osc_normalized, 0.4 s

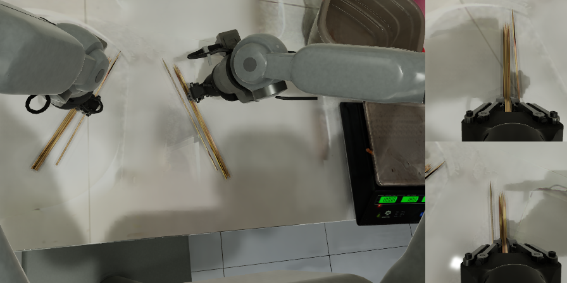R 470 -103 10, 16 7 -98, 36 -93 0, 11. L 436 151 11, 15 -9 -98, -51 -86 1, 11. Camera 140 203 841, 24 -38 -89, -9 -93 37

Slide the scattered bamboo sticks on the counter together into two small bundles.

[0.013, 0.012, 0.048, 0.000, -0.004, 0.005, 1.00, 0.016, -0.014, 0.047, 0.000, -0.002, 0.019, 1.00]
